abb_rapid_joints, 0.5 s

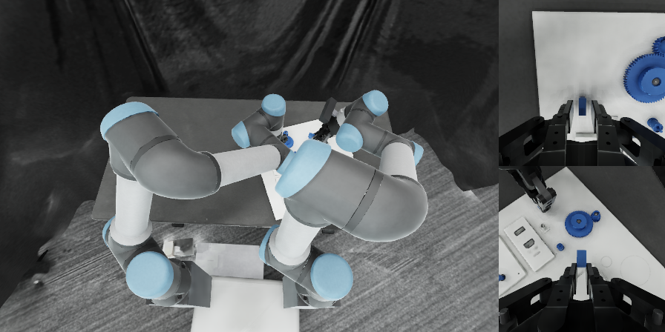R joints -211 -83 120 -124 -64 -98, 511 -277 121, 18 41 -90, 91 -41 0, 11. L joints -228 -63 103 -131 -90 -65, 494 -101 39, 0 0 -100, 28 -96 0, 22. Camera -92 -42 1046, 46 2 -89, 1 -100 -2
T_ROB_R: MoveAbsJ [-211.3,-83.2,120.3,-123.7,-63.9,-98.1], vmax, fine, tool0;
T_ROB_R: g_MoveTo 10.6;
T_ROB_L: MoveAbsJ [-228.0,-62.8,103.4,-130.6,-90.1,-64.5], vmax, fine, tool0;
T_ROB_L: g_MoveTo 22.5;

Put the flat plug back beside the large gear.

T_ROB_R: g_MoveTo 0.1;
T_ROB_L: MoveAbsJ [-228.1,-65.0,102.5,-127.4,-90.1,-64.6], vmax, fine, tool0;
T_ROB_L: g_MoveTo 22.6;
